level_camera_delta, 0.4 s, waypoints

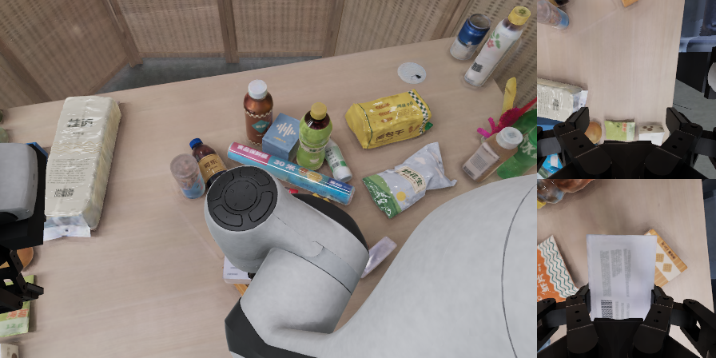R -15 653 166, 4 100 6, -3 6 -100, 55. L -286 446 124, -2 100 0, 22 1 -97, 85. Camera 770, 0 89 45, 100 0 0

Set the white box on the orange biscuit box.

R497523482497504502485 L500500500500500500501
